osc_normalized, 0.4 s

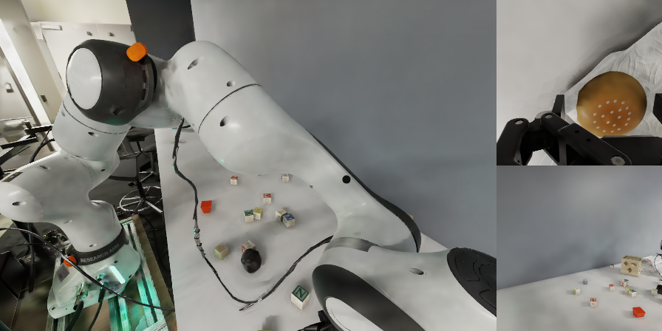R 314 -614 9, 0 0 -100, 93 -37 0, 87. Camera 99 -579 513, 52 73 -45, 80 -59 -4

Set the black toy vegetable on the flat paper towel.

[0.005, 0.159, 0.276, 0.006, 0.003, 0.021, -0.89]
